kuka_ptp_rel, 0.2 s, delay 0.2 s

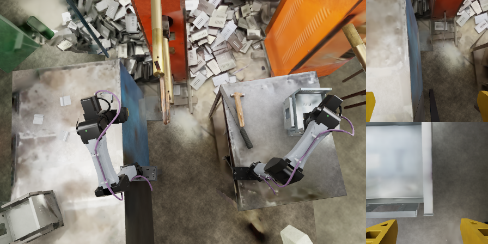R joints -38 90 95 -84 14 51, 212 -530 232, 0 -30 -95, -100 2 -1, 56. L joints 14 77 98 -83 6 10, 275 359 307, 48 1 -88, 3 -100 1, 93. Camera 23 -6 1257, 21 5 -98, 0 -100 -5

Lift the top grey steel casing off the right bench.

R: PTP_REL {A1 -0.86, A2 -0.57, A3 -5.36, A4 4.77, A5 -0.35, A6 -0.90}
R: GRIP(56.0)
